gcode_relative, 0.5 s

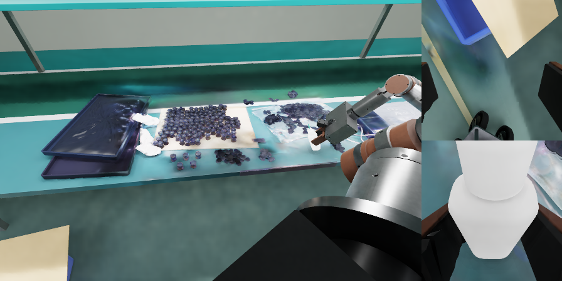R 363 -713 62, 39 22 -89, 50 -87 1, 37. L 563 459 -34, 24 2 -97, 64 -76 15, 72. Base. Head -35 43. Camera 138 -45 582, 59 -43 -68, -58 -81 0

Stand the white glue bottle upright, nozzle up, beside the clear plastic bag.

T1 G91 G1 X1.0 Y-5.6 Z0.2 A5.4 B-9.0 C4.0 S26.4
M100 (base) 0.0 0.0 -0.1
